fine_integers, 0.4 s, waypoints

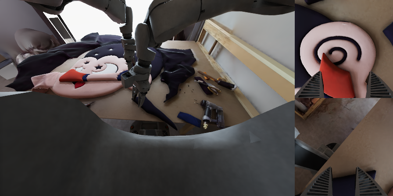R 65 92 123, -15 21 -97, 81 58 0, 55. L 375 148 124, 0 1 -100, -98 19 0, 108. Base. Head 0 54. Camera -227 27 557, 60 0 -80, 0 -100 0
6535,9180,12342,-13266,-25902,-1720,5515,37479,14756,12430,-19969,24146,125,10799,0,0,0,-14,9394

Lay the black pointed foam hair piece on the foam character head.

6266,8617,12474,-13242,-26000,-1651,5621,36818,14200,12135,-19693,24368,22,10826,-52,-235,-3,-8,9394
